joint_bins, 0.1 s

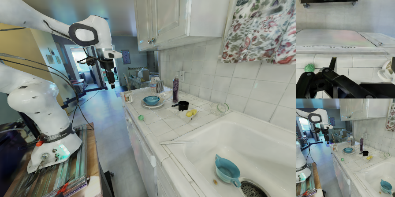R joints 2 -44 -1 -154 7 110 2, 317 34 441, 1 12 -99, 5 99 12, 88. Camera 214 -600 585, 46 80 -38, 85 -52 -7

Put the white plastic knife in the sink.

125 133 125 129 125 131 126 140
